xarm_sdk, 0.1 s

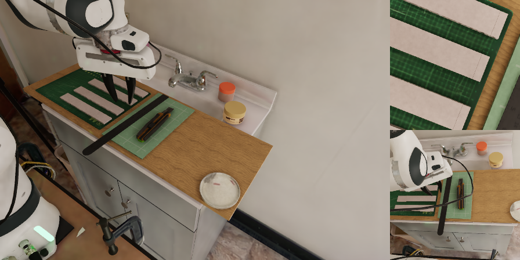R 365 36 83, 2 -2 -100, 34 -94 3, 38. Camera -36 -420 533, 63 34 -70, 53 -85 7
arm.set_servo_cartesian([364.6, 36.1, 82.6, 178.3, -0.6, 20.0])
arm.set_gripper_position(398)

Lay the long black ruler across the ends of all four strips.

arm.set_servo_cartesian([384.3, 10.8, 75.7, 180.1, 0.0, 2.5])
arm.set_gripper_position(387)
